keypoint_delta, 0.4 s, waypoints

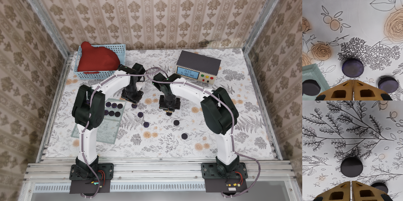R 61 899 450, 1 100 -1, 98 -1 -18, 0. L -125 898 503, 0 100 0, 91 0 -42, 0. Camera 944, -3 87 49, 100 4 0

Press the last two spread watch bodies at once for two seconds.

R500506500502499499502499500 L500507498500499499500499499
